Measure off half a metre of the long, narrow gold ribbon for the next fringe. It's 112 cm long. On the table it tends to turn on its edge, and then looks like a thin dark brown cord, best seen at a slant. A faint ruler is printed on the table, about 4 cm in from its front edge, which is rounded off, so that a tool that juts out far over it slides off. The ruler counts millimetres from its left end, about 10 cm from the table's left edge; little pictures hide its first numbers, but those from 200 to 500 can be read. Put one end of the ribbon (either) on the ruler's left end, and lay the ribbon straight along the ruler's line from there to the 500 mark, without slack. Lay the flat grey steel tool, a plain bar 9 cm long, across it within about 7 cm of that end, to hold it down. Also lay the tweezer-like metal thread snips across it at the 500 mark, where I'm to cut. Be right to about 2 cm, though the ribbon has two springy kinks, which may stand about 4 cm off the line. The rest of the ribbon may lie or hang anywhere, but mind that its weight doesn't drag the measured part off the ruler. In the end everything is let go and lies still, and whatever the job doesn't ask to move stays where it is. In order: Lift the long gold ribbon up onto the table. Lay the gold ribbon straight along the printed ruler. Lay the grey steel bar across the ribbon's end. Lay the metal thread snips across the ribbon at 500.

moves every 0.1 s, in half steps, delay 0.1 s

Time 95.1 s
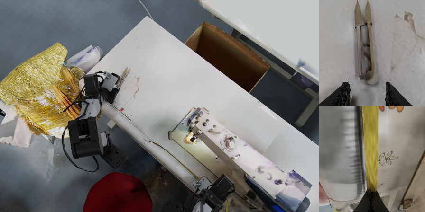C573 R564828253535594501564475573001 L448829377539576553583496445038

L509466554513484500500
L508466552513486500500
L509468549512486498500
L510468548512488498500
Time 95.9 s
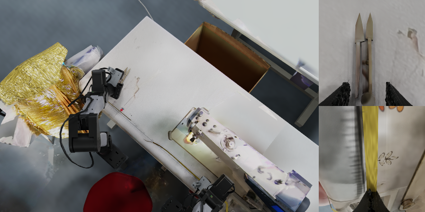C573 R564828253535594501564475573001 L451828382534577555587497450038

L502470534513494497500
L503470533513496497500
L505470532512496498500
L504472528512498498500
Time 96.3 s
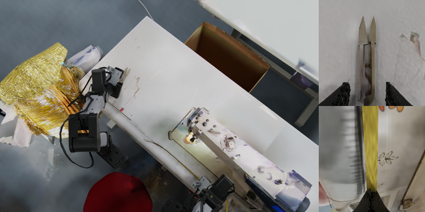C573 R564828253535594501564475573001 L451827383533575557588497452038

L503480520507498499500
L500492510
L500498503
hold
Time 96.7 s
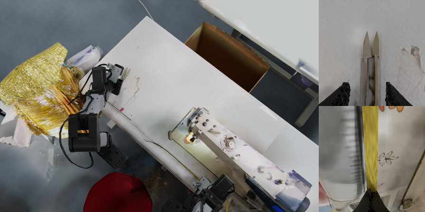C573 R564828253535594501564475573001 L451825386533573560588499453038

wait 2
L506520508
L512540516
L512544516
L506534511
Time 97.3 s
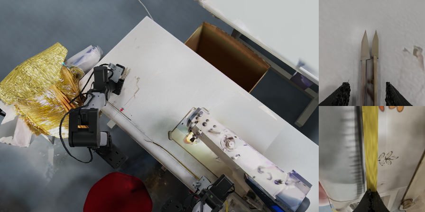C573 R564828253535594501564475573001 L453830388534575557588498452038

L501524507507498499500
L500528500
L500530490
L499526483
